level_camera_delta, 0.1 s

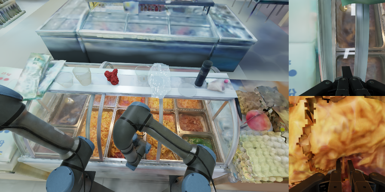R -71 1313 399, 0 100 -1, 100 0 -10, 12. L -911 844 480, 2 89 45, 100 0 -4, 1. Camera 1406, 2 78 62, 100 -2 0

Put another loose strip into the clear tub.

R500500500500500500492 L500500500500500500499
